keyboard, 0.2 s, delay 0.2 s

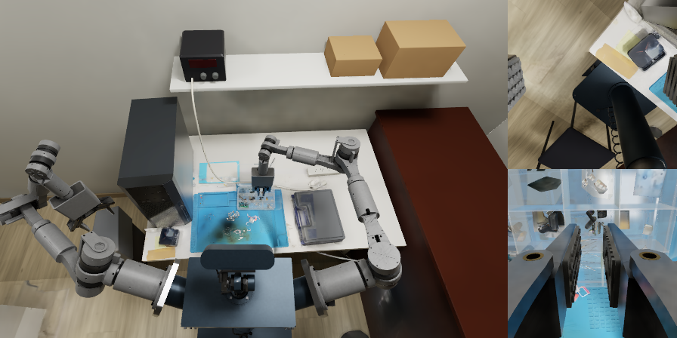R 54 1169 570, 0 100 0, 100 0 0, 15. L -525 918 335, 3 100 -4, 73 0 68, 81. Camera 1243, 1 86 51, 100 -2 0

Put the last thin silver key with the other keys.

R> d12 r24 s8 z41
